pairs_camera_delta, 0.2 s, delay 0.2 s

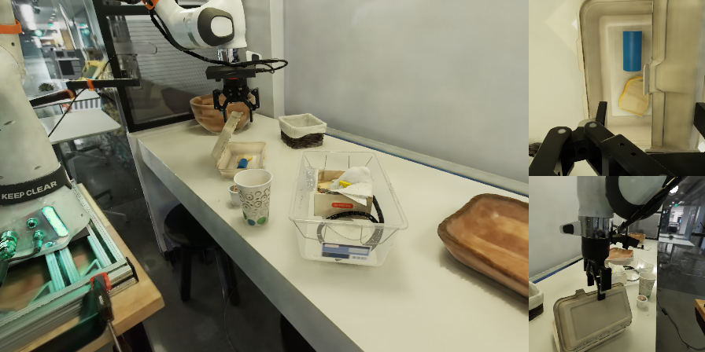R -82 -177 905, 6 89 45, -99 0 11, 81. Camera 410, -5 -89 -46

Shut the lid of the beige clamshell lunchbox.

position x=+59 y=+36 z=+20 rotation rx=+0.2 ry=-1.4 rz=-0.4 grip=-1
